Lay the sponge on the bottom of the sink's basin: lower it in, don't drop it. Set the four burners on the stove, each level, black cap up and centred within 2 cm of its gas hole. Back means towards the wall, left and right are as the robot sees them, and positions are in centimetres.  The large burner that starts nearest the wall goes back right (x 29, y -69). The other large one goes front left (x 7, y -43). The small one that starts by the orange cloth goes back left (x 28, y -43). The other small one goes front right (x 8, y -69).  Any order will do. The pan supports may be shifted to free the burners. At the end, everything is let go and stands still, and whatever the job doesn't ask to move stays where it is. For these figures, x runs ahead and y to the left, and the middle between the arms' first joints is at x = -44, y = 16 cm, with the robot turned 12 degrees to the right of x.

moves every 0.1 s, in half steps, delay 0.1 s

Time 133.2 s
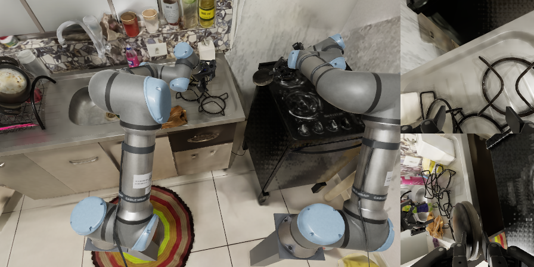C557 R589716479424565506565576495026 L508731480536589528485535407088

R511498494
R505498497
hold
hold
hold
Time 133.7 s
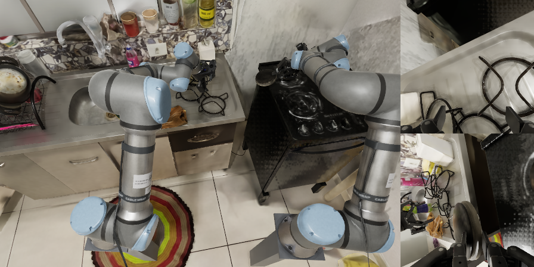C557 R591715478425565508565576494026 L508731480536589528485535407088

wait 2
R529500485500504500490
R598498443500514500490
R684496382500528500490
R670494389501526498490
R710494341501536498490
R656496374501528498490
R665500347500532500490
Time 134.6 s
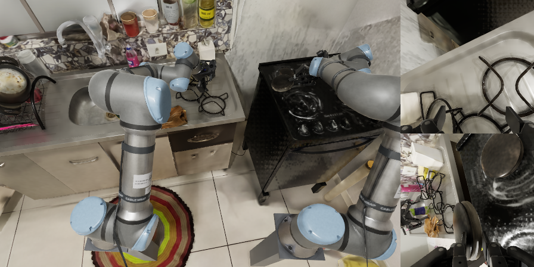C557 R613714464426565516564576486025 L508731480536589528485535407088

R637500360500528500490
R601502392500520500490
R563502428500514500490
R533502460500508500490
R516502479
